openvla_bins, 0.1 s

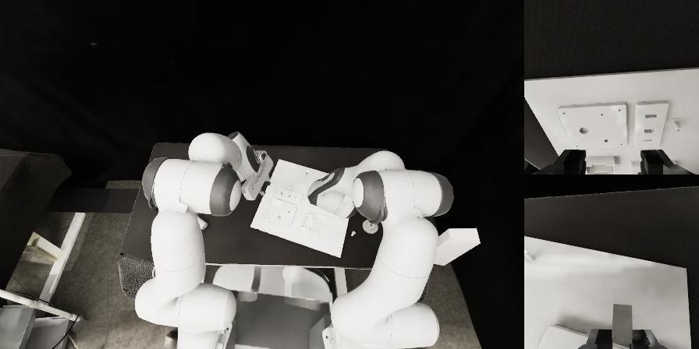R 336 57 1279, 4 14 99, 99 10 -5, 11. L 14 54 1225, 45 66 59, 41 -75 52, 39. Camera 1152, 1 -57 -82

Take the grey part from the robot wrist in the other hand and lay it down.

117 129 125 129 120 117 0 128 128 128 128 128 128 126
